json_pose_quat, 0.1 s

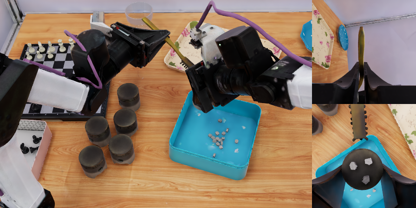R 290 -40 136, 60 49 -63, 64 -77 1, 56. L 397 61 212, 82 -57 2, -11 -12 99, 7. Camera -245 9 765, 62 8 -78, 6 -100 -5
{"right": {"position": [0.290, -0.040, 0.136], "rotation": [0.144, -0.848, -0.310, -0.404], "gripper": 0.056}, "left": {"position": [0.397, 0.061, 0.212], "rotation": [0.605, 0.642, 0.275, 0.381], "gripper": 0.007}}

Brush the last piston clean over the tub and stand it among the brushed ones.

{"right": {"position": [0.285, -0.036, 0.137], "rotation": [0.148, -0.848, -0.316, -0.400], "gripper": 0.040}, "left": {"position": [0.391, 0.052, 0.207], "rotation": [0.609, 0.647, 0.269, 0.371], "gripper": 0.000}}
